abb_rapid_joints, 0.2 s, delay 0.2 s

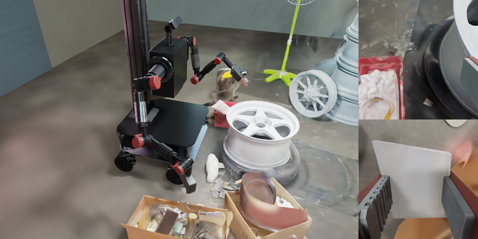R joints 106 -61 -76 -62 29 96 -66, 327 -521 192, -9 17 -98, 65 -73 -19, 32. L joints -97 -84 109 -134 8 94 -19, 542 398 503, 73 0 -68, 2 -100 1, 70. Torso joints 119. Base. Camera 629 -1595 1467, -25 79 -56, 95 31 0
T_ROB_R: MoveAbsJ [106.5,-61.5,-75.8,-62.4,29.0,96.1,-65.5], vmax, fine, tool0;
T_ROB_R: g_MoveTo 32.4;
T_ROB_L: MoveAbsJ [-97.0,-84.4,108.8,-133.9,8.0,94.4,-18.8], vmax, fine, tool0;
T_ROB_L: g_MoveTo 70.0;
Set_torso [118.6];
Set_base [0.0,0.0,0.0];

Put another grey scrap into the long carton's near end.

T_ROB_R: MoveAbsJ [103.7,-57.4,-72.0,-68.8,31.6,102.8,-64.8], vmax, fine, tool0;
T_ROB_R: g_MoveTo 21.4;
